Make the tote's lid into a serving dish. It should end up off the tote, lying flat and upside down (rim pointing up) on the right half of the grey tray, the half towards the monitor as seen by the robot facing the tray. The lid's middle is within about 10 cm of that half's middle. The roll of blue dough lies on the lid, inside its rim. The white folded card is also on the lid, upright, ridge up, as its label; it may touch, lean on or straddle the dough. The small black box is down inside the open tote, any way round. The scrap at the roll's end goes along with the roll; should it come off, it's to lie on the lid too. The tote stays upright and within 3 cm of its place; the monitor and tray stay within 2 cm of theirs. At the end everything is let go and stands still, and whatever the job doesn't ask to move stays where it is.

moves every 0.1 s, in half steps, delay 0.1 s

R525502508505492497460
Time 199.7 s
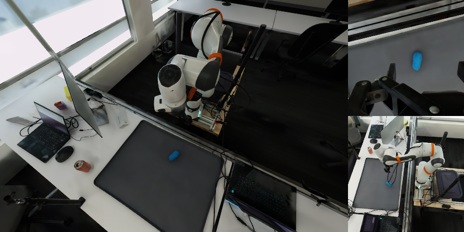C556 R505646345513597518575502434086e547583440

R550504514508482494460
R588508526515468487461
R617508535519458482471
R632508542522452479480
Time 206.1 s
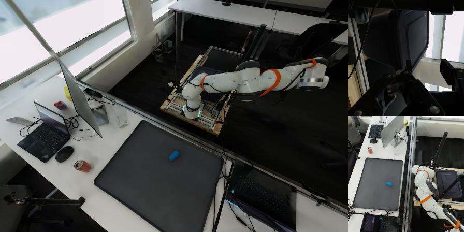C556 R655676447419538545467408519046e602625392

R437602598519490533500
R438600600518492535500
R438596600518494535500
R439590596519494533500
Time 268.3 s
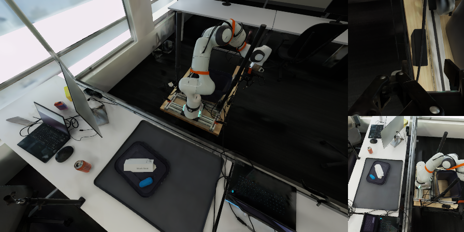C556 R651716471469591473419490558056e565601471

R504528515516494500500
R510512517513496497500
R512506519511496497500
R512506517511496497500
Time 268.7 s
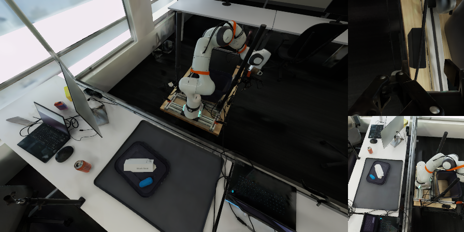C556 R650719472468592475419487557056e566601471

R512506517511496497500
R509506513509498496500
R504504507507498498500
hold
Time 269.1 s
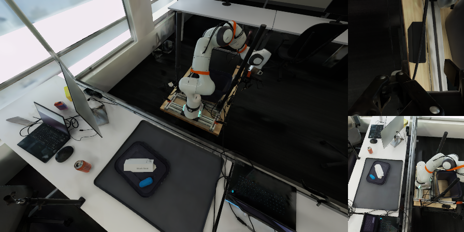C556 R652720473470593478418486555056e566601471

hold
hold
hold
hold
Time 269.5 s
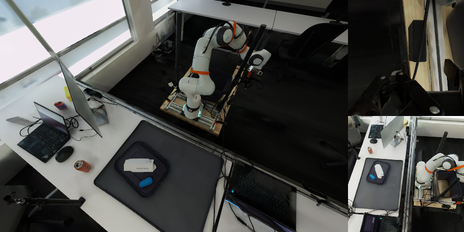C556 R652720473470593479417486555056e566601471

hold
R491520496
R483546492
R477570484
R474586479
R477588476
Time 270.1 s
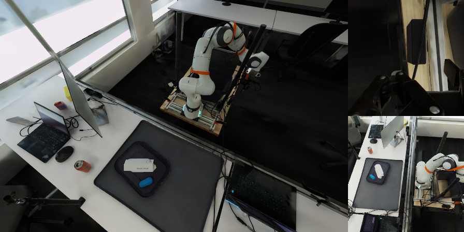C556 R648727473470594481418485555056e567602472

R481584475
R487576476
R489568479
R493562480
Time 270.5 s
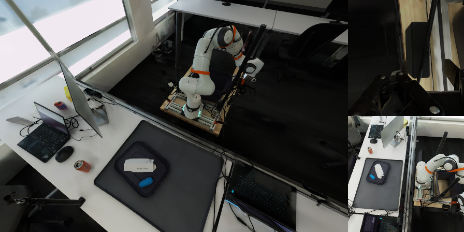C556 R644738470470593481418485555056e568605474

R492558482
R498540483
R503526486
R506514491
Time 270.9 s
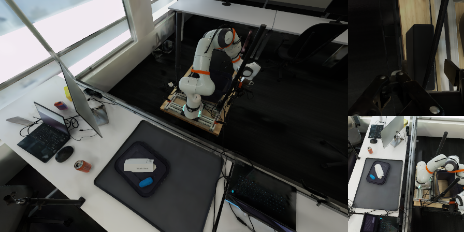C556 R642744469470593481418485555056e569607476

R510508494
R508508494
R508508494
R508508494
R507506496
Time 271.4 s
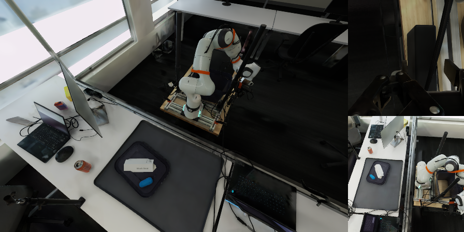C556 R643745468470593480418485555056e569608477

R507504498
R506500499
R506498501
hold
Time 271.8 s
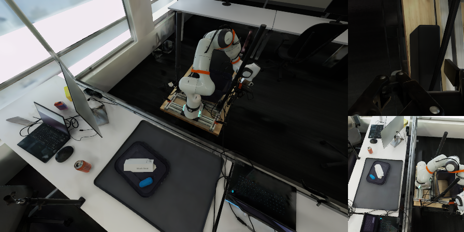C556 R644746468471593479417486554056e570609478

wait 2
R496498499
R496498499
R496498499
R496498499
R496498499
R496498499
R496498499
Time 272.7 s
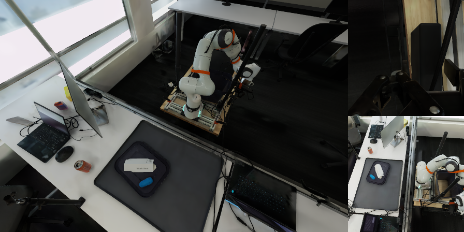C556 R644746468470593479417486555056e570609478

hold
hold
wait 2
R500498502500500500460
R500498502500500500460
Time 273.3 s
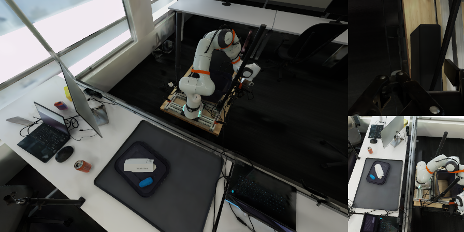C556 R644746468470593479418486555054e570609478

R500498502500500500460
R500498502500500500460
R500500500500500500465
R500500500498500500473
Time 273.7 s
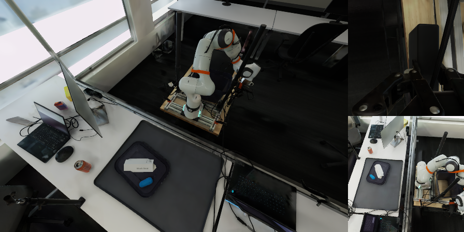C556 R643745468470593479418485555027e570609478

R500500500498500500473
R500500500498500500473
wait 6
R504474499
R506448499
R507420504
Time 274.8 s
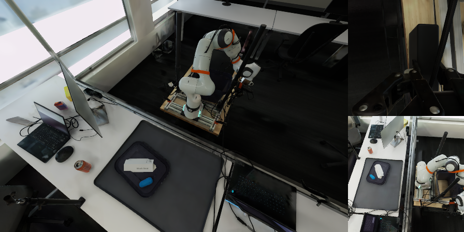C556 R644743467470593478417487555027e568607477

R507402512
R509384529508500502490
R512372542513498505490
R518364560520494509490
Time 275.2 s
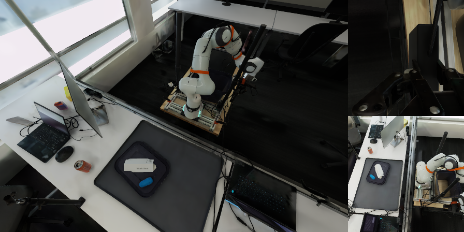C556 R646730470470593478417486554027e566604475

R525358574524492512490
R532356582526488512490
R538356581526486512490
R538358579526484512490
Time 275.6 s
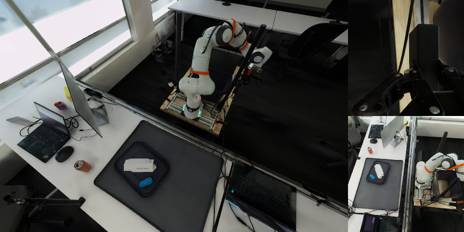C556 R650710482466593487416476549027e565599469

R540362582526482512490
R514366586525482514490
R491368588523480514490
R445390575518482513490
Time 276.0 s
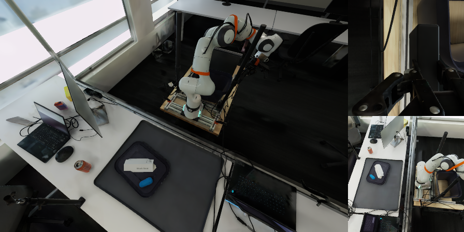C556 R653691493461592494415467540027e566598466

R405410561509482513490
R371436541503484511490
R348454523496488507490
R333466509494490507490
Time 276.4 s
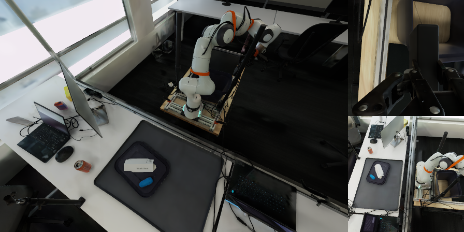C556 R639680502457590490413462532027e561594461

R327472501494492507490
R327478499497492505490
R331480500499492506490
R336500499500496500490
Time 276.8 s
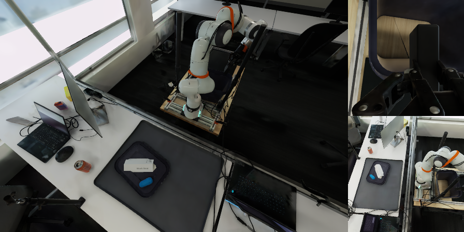C556 R614677503455587480413462531027e554586448

R337520499501498496490
R368564494506508485490
R394598487510514476490
R435626480514520468490
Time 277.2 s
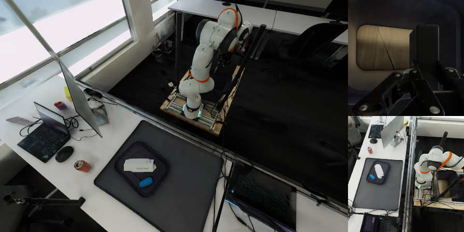C556 R596685502460589477411469534027e553583431

R463640476517524465490
R481644477517526463490
R493644478518528461490
R496640483518526461490
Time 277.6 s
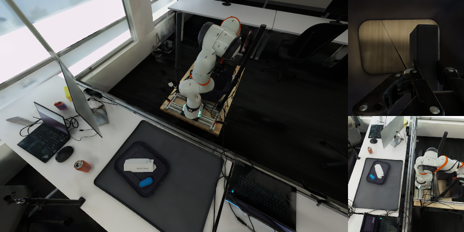C556 R593708498475596485412483544027e554583421

R499636485516526461490
R501620488513522464490
R504608491510518467490
R509586496506512477490
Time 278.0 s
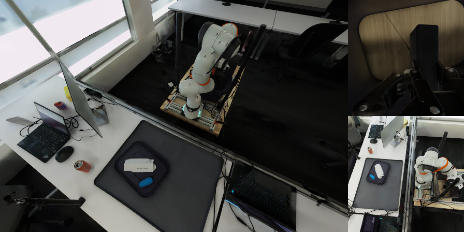C556 R592728495490599494416494554027e553582424

R510570500502508482490
R511556507503504488490
R510550511502502492490
R512534511501498494490
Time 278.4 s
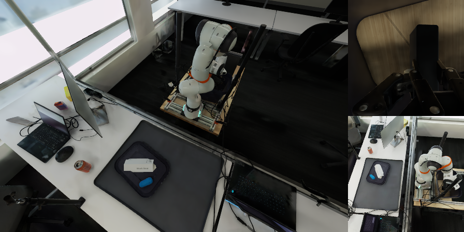C556 R592737494495600495419498558027e552583435

R513522507501496494490
R514508510501494494490
R513500514505494497490
R511496515505496497490
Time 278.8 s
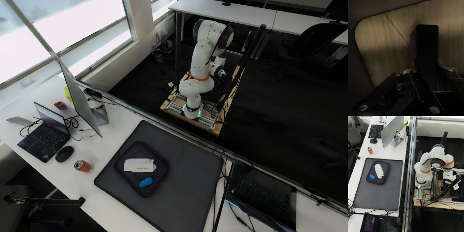C556 R592740493496600494419500558026e550583442

R511496515505496497490
R507498512
R504500507
hold
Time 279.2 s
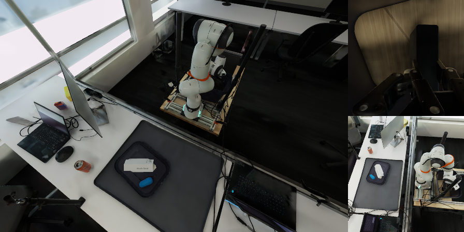C556 R593740495497600496418500557026e550584442

hold
hold
hold
hold
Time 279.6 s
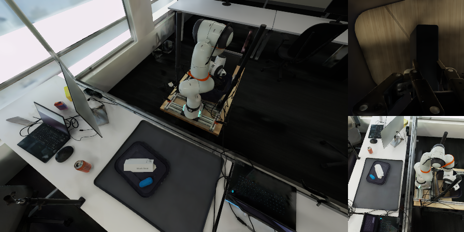C556 R593740495497600496418500557026e550584442

hold
hold
hold
hold
R500498500500500500534
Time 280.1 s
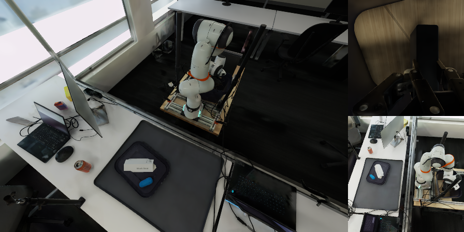C556 R593740495497600496418500557026e550584443

R500500500500500500534
R500500500500500500534
R499500498500500500526
R499500498500500502517
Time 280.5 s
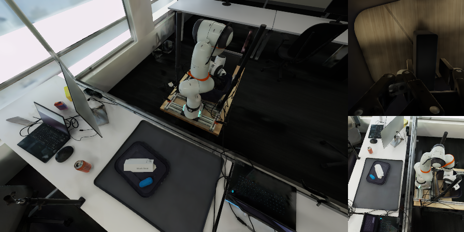C556 R594740496498600496418500557052e550584443

R497500497500500502508
R497500497
R497500497
R497500497
R497500497
R497500497
R497500495
R497500497
hold
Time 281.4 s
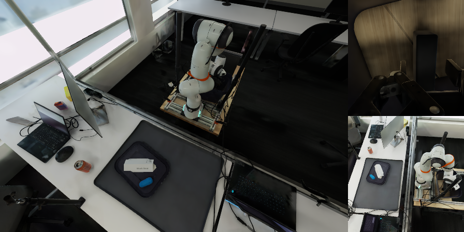C556 R593740495497600496418500557060e550584443

hold
R500480500
R502462500
R503430503
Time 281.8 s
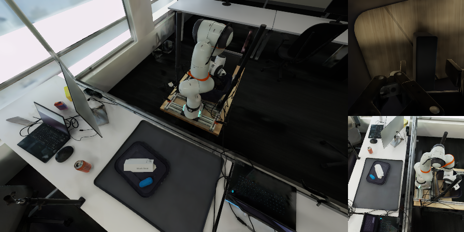C556 R593739495497600494417501555060e550583439

R504404507504504501500
R503370511506506501500
R503346513508506500500
R503328515508506500500
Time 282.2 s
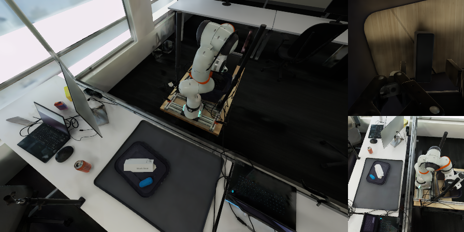C556 R594722496496600493416500555060e553583419

R503322511507506498500
R504324507505506497500
R507328506503506495500
R510344502501506494500
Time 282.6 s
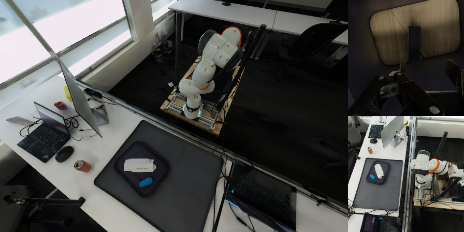C556 R594697497494600496416497555060e552587399

R512360503499506494500
R512388501499506494500
R510412502499506494500
R507448504499506496500
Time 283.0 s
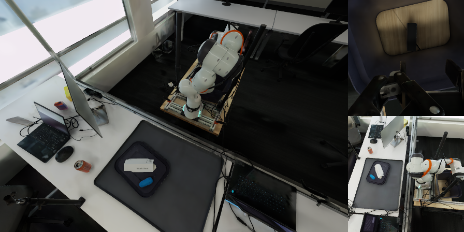C556 R595680497496600497416498554060e551590391

R505472503497508497500
R503490503497508497500
R503496503497508497500
R503498505497508497500
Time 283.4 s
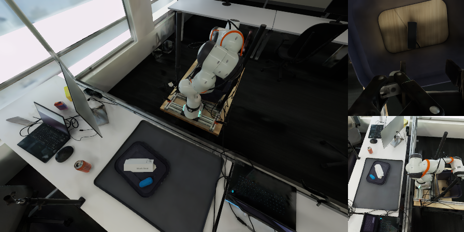C556 R595678497496600497416498555060e551590390

R503498505497506497500
R503498505497506497500
R505498505
R505500503
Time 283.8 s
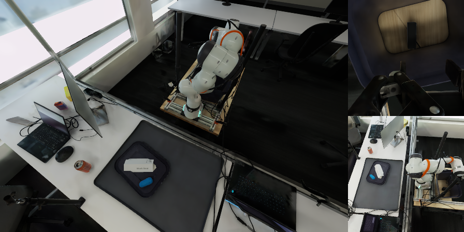C556 R594677498496600496418499557060e551590390

R506500501
R504500499
R504500499
hold
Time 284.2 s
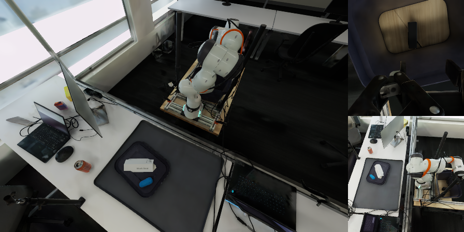C556 R595677498497600495418500557060e551589391

hold
hold
hold
hold
hold
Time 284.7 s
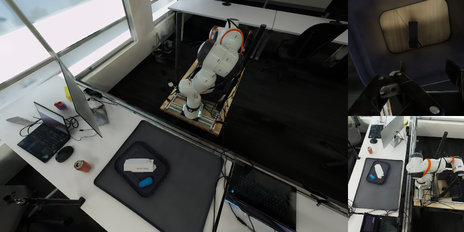C556 R595677498497600495418501557060e551589391

hold
hold
hold
hold
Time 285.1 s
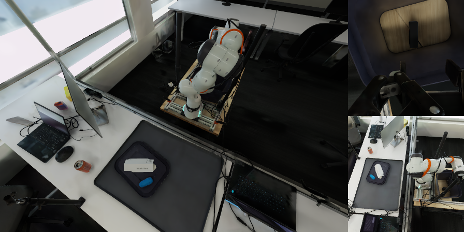C556 R595677498497600495418501557060e551589391

hold
hold
hold
hold
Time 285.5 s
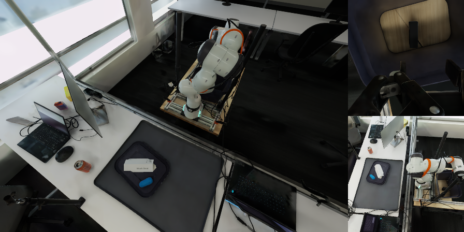C556 R595677498497600495418501557060e551589391

hold
hold
hold
hold
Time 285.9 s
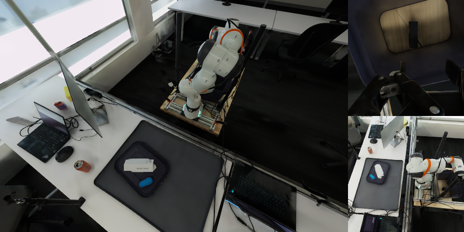C556 R595677498497600495418501557060e551589391

done
